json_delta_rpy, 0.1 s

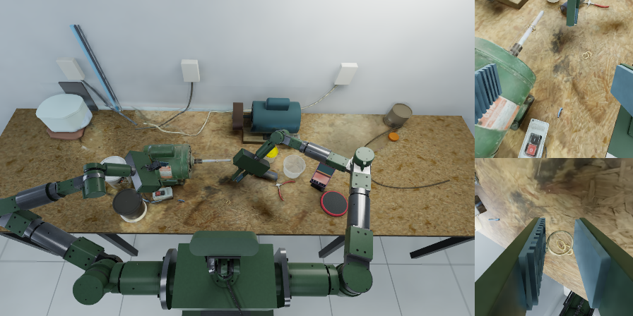R 458 -34 72, -28 57 -77, -9 -81 -58, 21. L 381 233 258, 33 -63 -70, -88 -47 0, 86. Camera -105 -18 1169, 52 -2 -85, 1 -100 2

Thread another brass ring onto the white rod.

{"right": {"position": {"x": 11.0, "y": -3.1, "z": 2.2}, "rotation": {"roll": 0.3, "pitch": 5.7, "yaw": -7.9}, "grip": 0.00}}
